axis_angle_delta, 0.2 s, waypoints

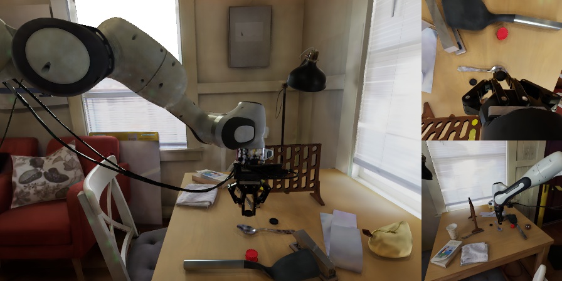R 717 -160 81, -3 0 -100, -69 72 2, 31. Camera 187 -515 458, 70 68 -22, 69 -72 -3

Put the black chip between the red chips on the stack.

position: -6.4 -4.3 0.4; rotation: 0.18 -0.68 0.71 1.5; gripper: 2.1
